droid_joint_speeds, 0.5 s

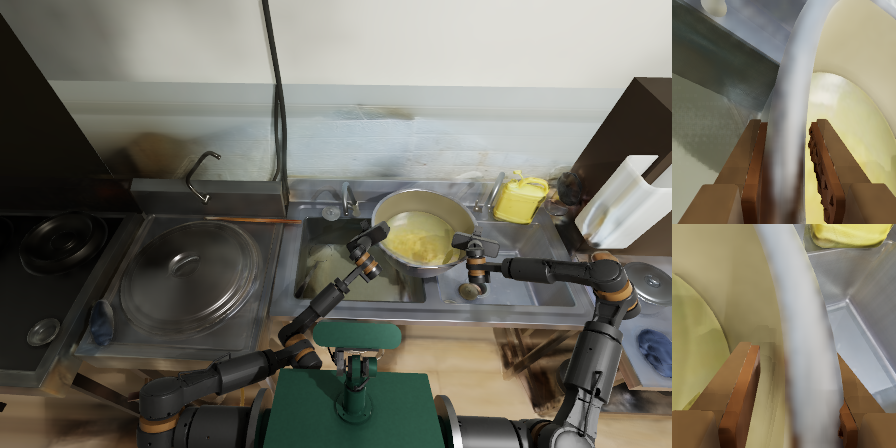R joints 37 59 132 92 42 -57 -71, 651 -448 402, 67 -35 -66, -37 -92 11, 19. L joints -155 -137 120 -53 37 64 -78, 684 -86 400, 78 -27 -57, 16 -79 59, 15. Camera -107 23 1381, 64 3 -77, 4 -100 -1

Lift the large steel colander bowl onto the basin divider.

[0.00, -0.08, -0.02, -0.02, -0.04, 0.08, -0.06, 1.00, -0.04, 0.02, 0.09, 0.13, -0.03, -0.12, -0.21, 1.00]
